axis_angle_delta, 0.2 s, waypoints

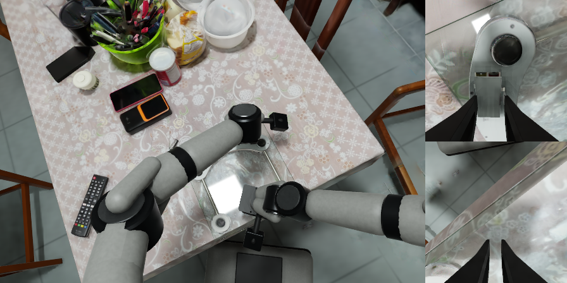R 315 38 16, 0 0 -100, 16 99 0, 12. L 499 93 37, -5 -1 -100, -99 -13 5, 26. Camera 240 70 809, 29 14 -95, 11 -99 -11

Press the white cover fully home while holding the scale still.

right position: -0.3 -0.4 -0.4; rotation: -0.59 0.13 -0.79 0.6; gripper: 1.2
left gripper: 2.2
